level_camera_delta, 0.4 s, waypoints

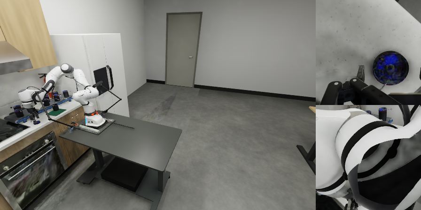R -1288 868 1357, 4 100 1, 32 0 -95, 83. Camera 1081, 0 45 89, 100 0 0

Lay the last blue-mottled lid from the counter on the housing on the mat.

R495522496499501504501
